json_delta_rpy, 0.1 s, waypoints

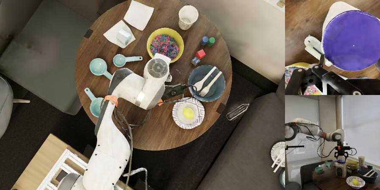R 575 68 146, 2 3 -100, -83 55 0, 88. Camera 346 -30 1481, 12 8 -99, 55 -83 0

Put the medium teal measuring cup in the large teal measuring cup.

{"arm": {"position": {"x": 2.8, "y": 49.9, "z": 20.0}, "rotation": {"roll": 0.6, "pitch": -0.7, "yaw": 0.4}}}
